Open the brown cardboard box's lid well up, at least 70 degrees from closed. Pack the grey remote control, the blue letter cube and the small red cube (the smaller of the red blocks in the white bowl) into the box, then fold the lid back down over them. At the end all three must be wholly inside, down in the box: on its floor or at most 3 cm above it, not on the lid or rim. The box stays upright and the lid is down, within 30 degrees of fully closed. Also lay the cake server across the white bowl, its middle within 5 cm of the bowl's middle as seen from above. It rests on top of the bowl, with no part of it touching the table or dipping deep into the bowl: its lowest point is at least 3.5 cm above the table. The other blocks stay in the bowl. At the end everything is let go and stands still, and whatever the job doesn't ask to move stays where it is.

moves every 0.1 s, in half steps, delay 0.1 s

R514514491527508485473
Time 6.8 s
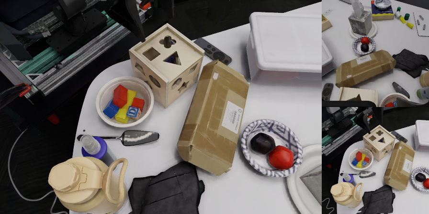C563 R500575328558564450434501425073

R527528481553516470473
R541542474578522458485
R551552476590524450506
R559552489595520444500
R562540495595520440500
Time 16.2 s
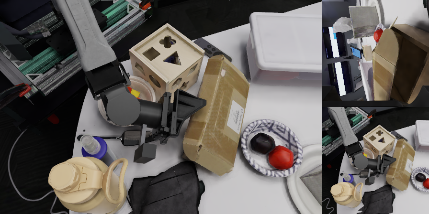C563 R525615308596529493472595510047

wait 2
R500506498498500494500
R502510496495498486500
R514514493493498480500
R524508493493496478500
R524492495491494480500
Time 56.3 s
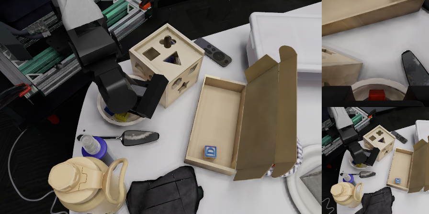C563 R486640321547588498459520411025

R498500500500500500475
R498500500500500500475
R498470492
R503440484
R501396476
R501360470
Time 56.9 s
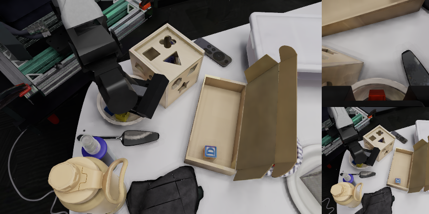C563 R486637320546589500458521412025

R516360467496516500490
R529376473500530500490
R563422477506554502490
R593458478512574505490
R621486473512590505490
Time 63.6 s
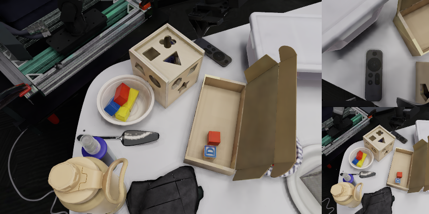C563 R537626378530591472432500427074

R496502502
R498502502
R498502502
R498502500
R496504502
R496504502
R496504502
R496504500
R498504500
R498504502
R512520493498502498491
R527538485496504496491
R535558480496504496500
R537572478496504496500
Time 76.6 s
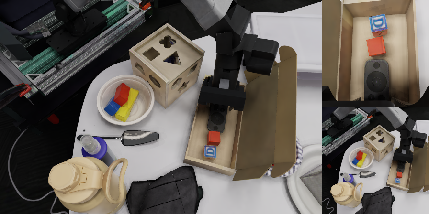C563 R543643320500588453404514526055

hold
R494448502
R486400503498496498500
R482352501490478494460
R488308493479460485460
R497300486469440481460
R501320482465426482480
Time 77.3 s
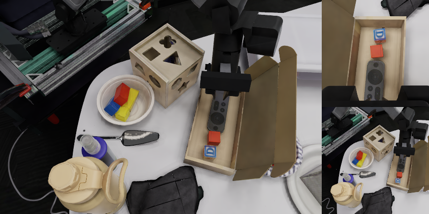C563 R540625321507586450402516514010

R517364469461412484500
R530394459457400484500
R546416446451388484500
R563416441445378479500
R577408437441370473500
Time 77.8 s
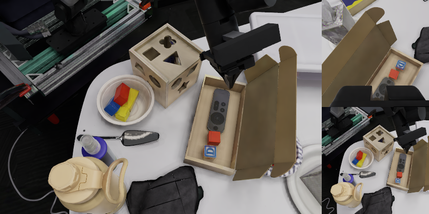C563 R540604313542572445411522460000

R583400442437366469500
R590406448439372469500
R602416455443378471500
R620442467457404478500
R625466484469428485500
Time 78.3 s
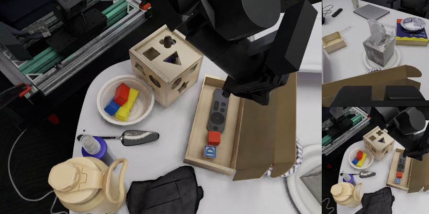C563 R553590296582549469461509408000

R612500497484454493500
R598528510496470500500
R571556521504480504500
R549574524508486506500
R505572528509490518500
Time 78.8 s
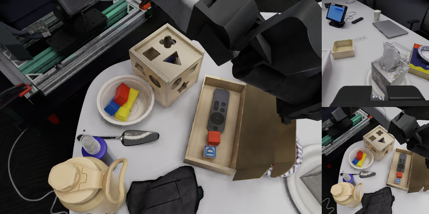C563 R572591290590540483482498402000

R477558525509494526500
R449546530508494536500
R426548533510496546500
R402558542513498559500
R380568551517500569500
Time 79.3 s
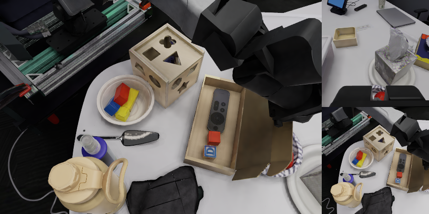C563 R570598292585551487486497401000

R363578558521502575500
R355578559523502577500
R349598561526502581500
R347614561528504585500
R349636561530504587500
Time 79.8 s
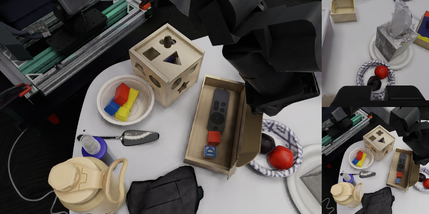C563 R555599296569571486487493401000

R351654561530504589500
R365670558530504585500
R383682553530502581500
R410668546527502567500
R439610531516500547500
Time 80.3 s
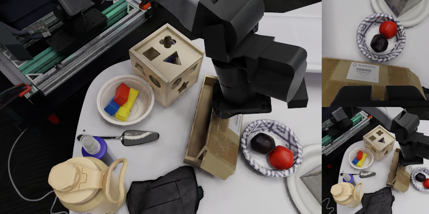C563 R535619302535594493485498401000

R469542521507498524500
R489506512501498512500
R491502512502498508500
R497504512502498506500
R501504512
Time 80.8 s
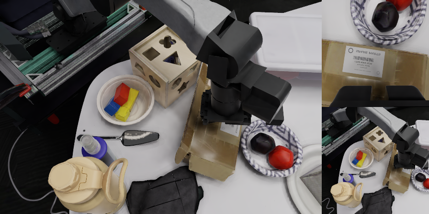C563 R529628304521598497485501401000

R502504510
R502504510
R502504508
R502504506
R500504506
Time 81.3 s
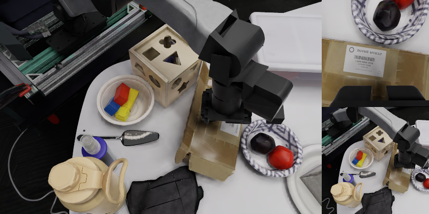C563 R529628305519598497486500401000

R500502504
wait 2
R496452498498510492500
R494404494495520486500
R479370487489548471529
R469336477480572455529
R449346472482600451524
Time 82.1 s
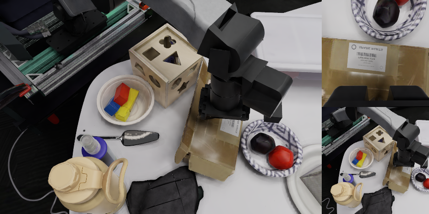C563 R526624307519598497476502403016

R442374459486618451500
R436426459498630458500
R425468471512634466500
R419482480517636471500
R419476484517638471500
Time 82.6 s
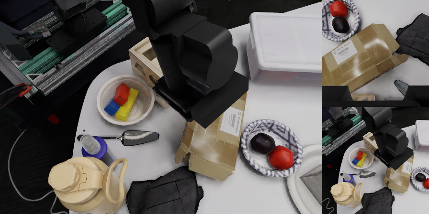C563 R510609306527594481420511441029

R417464482513640469500
R415458480511640468500
R411464476511640470500
R409474476513640475500
R405488474517640479500
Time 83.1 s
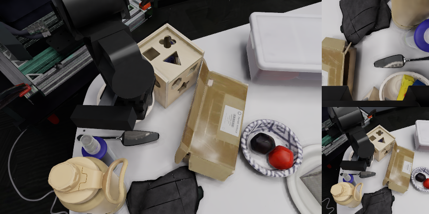C563 R490609307518596477405523523029

R401496473519638481500
R393506471521638483500
R385514473523638487500
R389524473524626491500
R393532473524616495500
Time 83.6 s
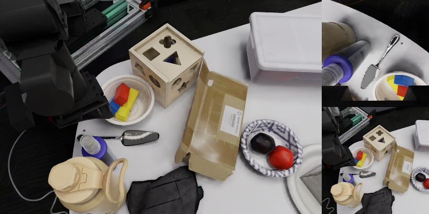C563 R469614303507599485457517589029

R407556478528582503500
R417582484532554507500
R446564492524528507500
R471522487508516504500
R487484477492508502500
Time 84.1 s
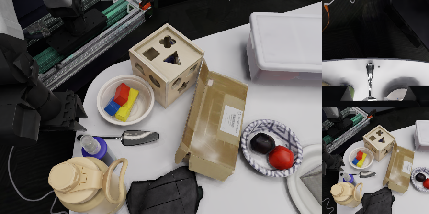C563 R454628302501600506497494600029

R491474472488506501500
R493478476488506501500
R493480478488506501500
R493482482490504502500
R495484484490504502500
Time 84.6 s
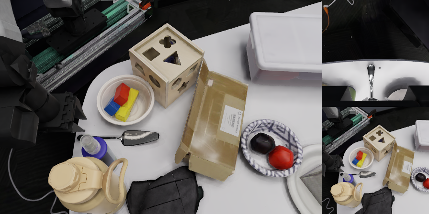C563 R453627301501600505499495600029

R495484486492502500500
R497488488492502500500
R498494494
hold
R500504502
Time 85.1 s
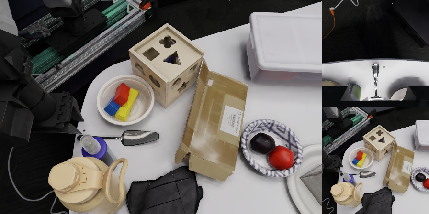C563 R452625299501600500501500600029

R500506504
R500506506
R500506506
R500506506
R500506506
R500506506
R500506506
R500504506
R500504504
